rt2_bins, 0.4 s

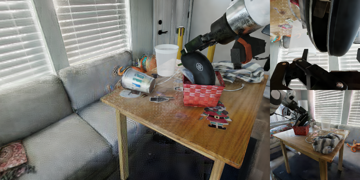R 472 103 172, 79 -5 -61, 7 100 0, 88. Camera 144 601 337, 71 -52 -48, -62 -79 -6

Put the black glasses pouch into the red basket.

0 120 129 159 128 128 128 1
